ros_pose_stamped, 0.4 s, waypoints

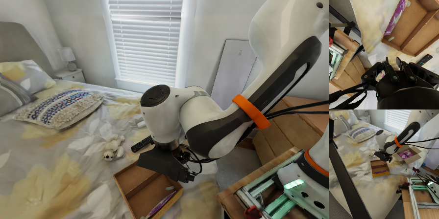R 265 447 174, 7 -26 -96, 74 66 -12, 35. Camera 26 615 624, 74 -36 -56, -42 -91 4
pose: {position: {x: 0.2651, y: 0.4474, z: 0.1740}, orientation: {x: 0.398, y: 0.908, z: -0.105, w: 0.083}}
gripper: {position: 0.0347}

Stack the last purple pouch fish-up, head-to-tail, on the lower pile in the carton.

pose: {position: {x: 0.1836, y: 0.4964, z: 0.1345}, orientation: {x: 0.611, y: 0.784, z: -0.036, w: 0.103}}
gripper: {position: 0.0400}
